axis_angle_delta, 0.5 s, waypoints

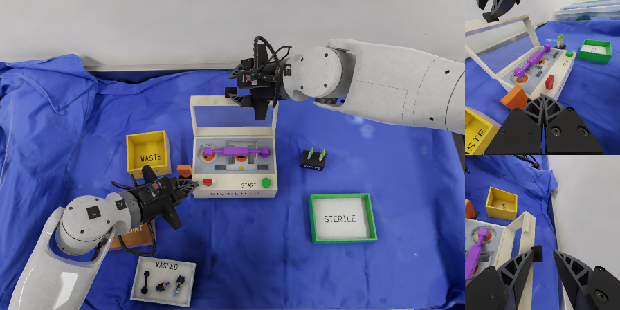R 537 8 185, 37 63 -68, 88 -1 47, 34. L 342 108 79, 46 -67 -58, -85 -52 -8, 0. Camera 115 21 825, 37 0 -93, -1 -100 0

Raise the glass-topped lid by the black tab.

right position: -1.5 0.3 5.6; rotation: 0.28 -0.96 0.07 1.0; gripper: 0.8
left position: -0.1 0.1 -0.2; rotation: 0.20 0.98 -0.01 0.4
